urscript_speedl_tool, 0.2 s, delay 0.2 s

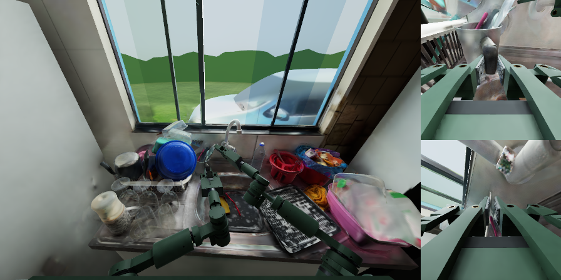R 40 465 667, -51 11 85, 45 88 15, 9. L -16 562 563, -11 35 93, 99 0 12, 23. Base. Camera 631, 0 53 85, 100 0 0

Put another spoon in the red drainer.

speedl(in_tool([0.036, -0.126, -0.001, -0.08, 0.03, -0.42]), a=5) # right
rq_move(240) # right
speedl(in_tool([0.000, 0.000, 0.000, 0.00, 0.00, 0.00]), a=5) # left
rq_move(199) # left
set_base([0.000, 0.000, 0.00])
